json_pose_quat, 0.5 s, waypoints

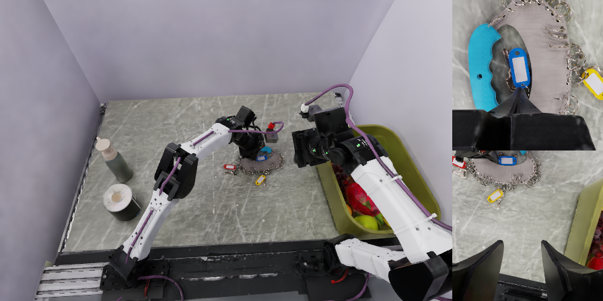R 266 -228 234, 63 15 -77, 22 -98 -1, 45. L 411 -114 22, 0 -64 -77, -100 -6 4, 0. Camera -141 19 881, 57 -2 -82, -6 -100 -2
{"right": {"position": [0.266, -0.228, 0.234], "rotation": [0.042, -0.934, -0.101, -0.340], "gripper": 0.045}, "left": {"position": [0.411, -0.114, 0.022], "rotation": [0.248, 0.689, -0.640, 0.234], "gripper": 0.000}}

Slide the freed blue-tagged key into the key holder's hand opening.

{"right": {"position": [0.267, -0.228, 0.234], "gripper": 0.046}, "left": {"position": [0.407, -0.094, 0.070], "rotation": [0.256, 0.695, -0.616, 0.268], "gripper": 0.012}}
